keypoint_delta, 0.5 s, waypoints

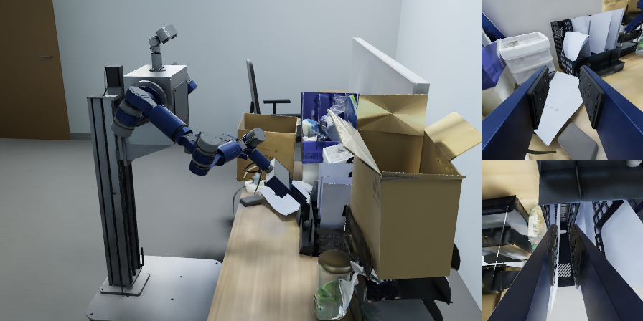R 227 720 1540, 71 70 0, 8 -8 99, 12. L 25 699 1991, 89 17 -43, -46 16 -88, 31. Camera 940, 0 34 94, 100 0 0

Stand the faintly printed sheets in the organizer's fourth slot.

R408487503497502475502498520 L499501498502498504498499496
